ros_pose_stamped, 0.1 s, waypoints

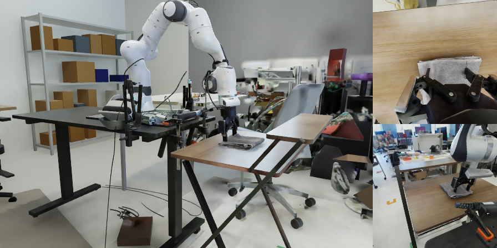R 566 14 21, 6 7 -100, 4 100 8, 89. Camera 1121 -1170 320, -56 81 -17, 82 57 0
pose: {position: {x: 0.5659, y: 0.0137, z: 0.0212}, orientation: {x: 0.021, y: 0.999, z: 0.037, w: 0.030}}
gripper: {position: 0.0888}

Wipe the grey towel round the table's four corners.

pose: {position: {x: 0.5379, y: 0.0145, z: 0.0720}, orientation: {x: 0.144, y: 0.989, z: 0.044, w: 0.009}}
